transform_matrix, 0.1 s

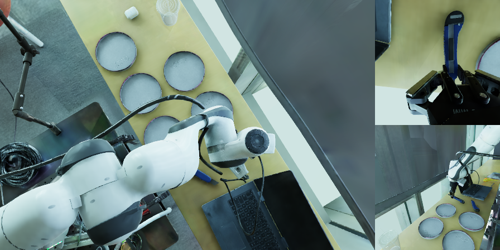R 719 -89 50, 6 2 -100, -22 98 1, 28. Camera 500 -61 1185, 7 12 -99, 87 -49 0
matrix: -0.975 -0.216 0.061 0.719 -0.215 0.976 0.024 -0.089 -0.065 0.010 -0.998 0.050; gripper: 0.028

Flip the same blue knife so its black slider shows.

matrix: -0.990 -0.121 0.078 0.723 -0.121 0.993 0.010 -0.102 -0.079 0.000 -0.997 0.031; gripper: 0.000
